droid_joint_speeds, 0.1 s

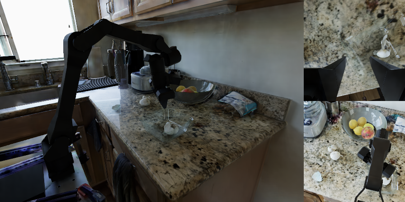R joints 1 111 95 -64 -1 25, 407 9 105, 17 1 -98, -39 -92 -8, 48. Camera 17 -476 360, 53 77 -36, 82 -58 -3

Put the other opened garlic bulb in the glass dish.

[0.56, 0.23, 0.27, 0.24, -0.02, -0.49, 0.36]
